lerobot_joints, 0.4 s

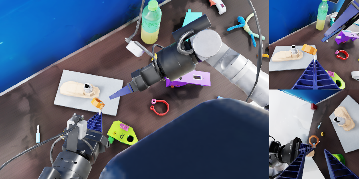R joints -14 -35 10 -101 -97 67 -93, 337 -51 168, 20 91 -37, 27 -41 -87, 48. L joints 12 25 -23 -129 42 41 115, 315 16 141, 58 -69 -43, -73 -67 10, 3. Camera 136 6 878, 25 -15 -96, -52 -85 0
{"right_j1.pos": -13.7, "right_j2.pos": -35.2, "right_j3.pos": 10.3, "right_j4.pos": -101.0, "right_j5.pos": -97.4, "right_j6.pos": 67.3, "right_j7.pos": -92.7, "right_grip.pos": 46, "left_j1.pos": 11.8, "left_j2.pos": 24.7, "left_j3.pos": -22.5, "left_j4.pos": -129.1, "left_j5.pos": 41.9, "left_j6.pos": 41.0, "left_j7.pos": 115.1, "left_grip.pos": 3}

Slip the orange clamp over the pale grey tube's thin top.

{"right_j1.pos": -14.1, "right_j2.pos": -33.6, "right_j3.pos": 10.5, "right_j4.pos": -100.2, "right_j5.pos": -96.8, "right_j6.pos": 68.1, "right_j7.pos": -91.0, "right_grip.pos": 47, "left_j1.pos": 12.3, "left_j2.pos": 24.8, "left_j3.pos": -23.2, "left_j4.pos": -129.3, "left_j5.pos": 42.2, "left_j6.pos": 40.3, "left_j7.pos": 115.6, "left_grip.pos": 0}
